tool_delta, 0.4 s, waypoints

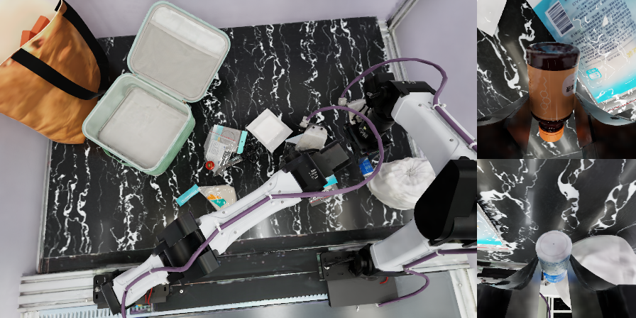R 344 709 165, 5 98 -17, 95 1 32, 28. L 149 714 125, 11 91 39, 96 0 -27, 45. Camera 768, 0 97 23, 100 0 0

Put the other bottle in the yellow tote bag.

R500500500500500500472 L502497491501500501455
